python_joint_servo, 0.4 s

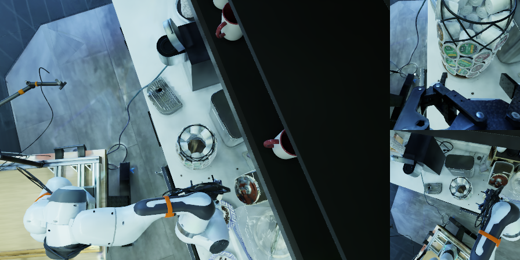R joints -17 19 9 -96 38 99 60, 616 68 242, -9 68 -73, 99 15 2, 88. Camera 582 3 1479, 2 22 -97, 100 -9 0
arm.servo_j([-0.305, 0.325, 0.161, -1.670, 0.672, 1.724, 1.047])
arm.gripper.move(0.088)

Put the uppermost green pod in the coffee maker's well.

arm.servo_j([-0.297, 0.301, 0.160, -1.711, 0.678, 1.746, 1.073])
